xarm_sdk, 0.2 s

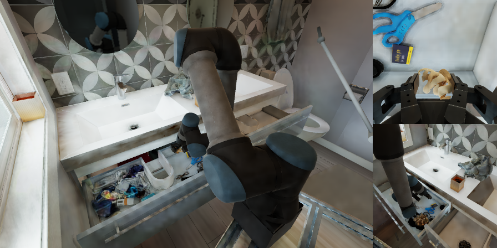R 542 13 -180, 41 0 -91, 0 100 0, 48. Camera -154 398 522, 71 -44 -55, -53 -85 0
arm.set_servo_cartesian([542.1, 12.8, -179.9, -180.0, 23.9, -180.0])
arm.set_gripper_position(483)

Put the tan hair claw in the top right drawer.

arm.set_servo_cartesian([521.5, -20.6, -145.4, -179.9, 24.1, -179.9])
arm.set_gripper_position(83)
